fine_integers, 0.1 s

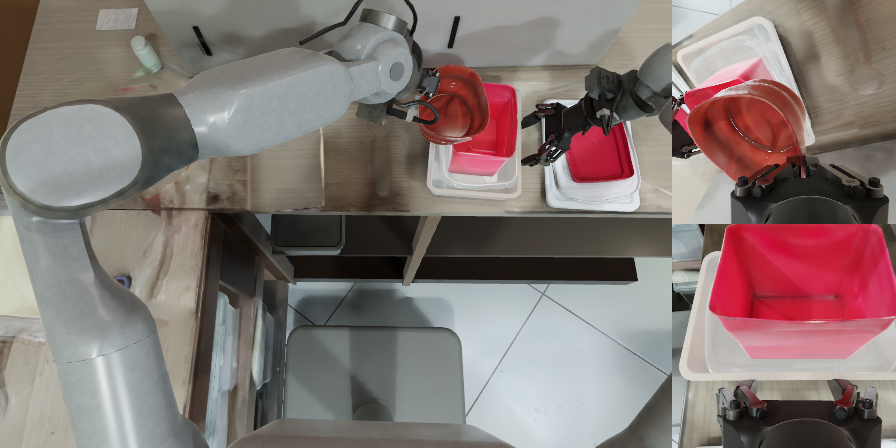R 591 -295 31, 5 50 -86, 100 -9 0, 80. L 629 -96 191, 39 -36 -85, 43 88 -17, 6. Camera 148 4 918, 30 7 -95, 2 -100 -7
59082,-29525,3134,-20210,-18433,-5449,7974,62876,-9644,19081,5352,25810,-3859,636

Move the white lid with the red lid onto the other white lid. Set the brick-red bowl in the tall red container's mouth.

58846,-26731,3231,-20159,-18471,-5420,8021,62877,-9651,19092,5361,25813,-3865,0
